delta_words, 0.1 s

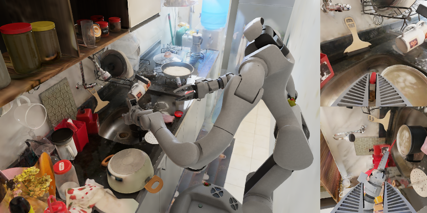R 94 722 1162, -95 15 -27, 17 99 -4, 43. L -199 840 1140, -41 49 77, 88 2 47, 13. Camera 934, 0 56 83, 100 0 0

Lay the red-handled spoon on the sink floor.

R right 0 tipaway 0 open 2 L left 5 down 32 away 3 tipaway 0 close 4
